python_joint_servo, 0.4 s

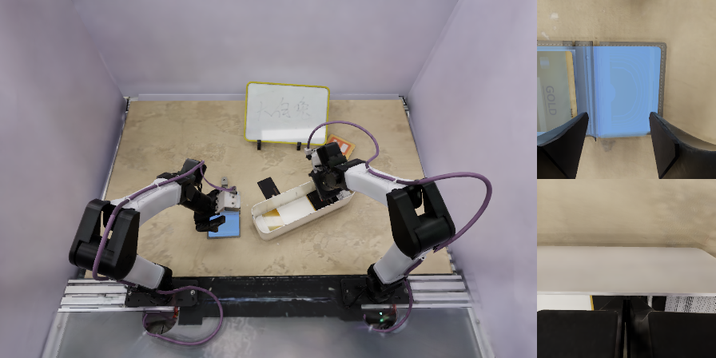R joints 23 95 53 -25 -1 -1, 302 -176 29, 35 16 -92, 41 -91 0, 0. L joints -18 85 43 -37 32 65, 217 166 33, -3 -56 -83, -100 -4 6, 63. Camera -159 13 957, 49 -1 -87, -1 -100 1
right.servo_j([0.397, 1.652, 0.924, -0.434, -0.013, -0.019])
right.gripper.move(0.000)
left.servo_j([-0.320, 1.485, 0.750, -0.642, 0.558, 1.139])
left.gripper.move(0.063)

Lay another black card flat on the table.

right.servo_j([0.436, 1.659, 0.905, -0.437, 0.003, 0.017])
left.gripper.move(0.064)
